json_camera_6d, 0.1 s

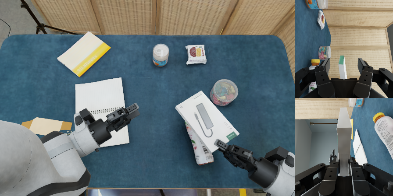R 227 150 629, -80 -49 35, 10 46 88, 14. L -43 44 687, 84 -50 20, -1 -37 -93, 56. Camera 824, -1 -37 -93
{"right": {"position": [0.227, 0.150, 0.629], "rotation": [0.595, -0.736, 0.322, 0.099, 0.464, 0.880], "gripper": 0.014}, "left": {"position": [-0.043, 0.044, 0.687], "rotation": [-0.536, -0.782, 0.317, -0.005, -0.373, -0.928], "gripper": 0.056}}

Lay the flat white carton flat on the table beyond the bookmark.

{"right": {"position": [0.191, 0.133, 0.638], "rotation": [0.599, -0.742, 0.301, 0.105, 0.445, 0.890], "gripper": 0.000}, "left": {"position": [-0.043, 0.044, 0.687], "rotation": [-0.536, -0.782, 0.318, -0.007, -0.372, -0.928], "gripper": 0.057}}
